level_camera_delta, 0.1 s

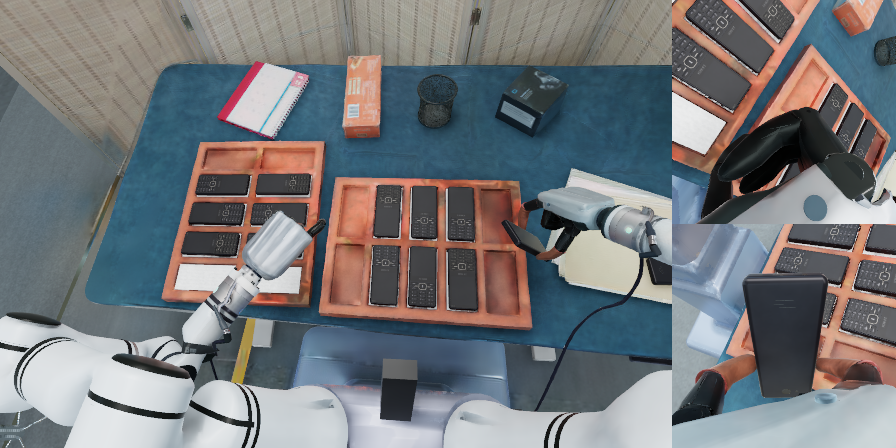R 269 761 318, -54 78 -31, -26 19 95, 55, tips -6 86 129, -14 135 147, -18 83 83, -33 84 73, -48 86 62. L -147 731 338, 29 84 45, 75 -49 43, 65, tips 12 82 131, 27 137 147, 33 80 94, 46 78 77, 62 74 66. Camera 889, -11 89 44, 99 12 0

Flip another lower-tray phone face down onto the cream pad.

R530510500505507487477t500500500i500500500 L478515508488485499506t500501499i500500500
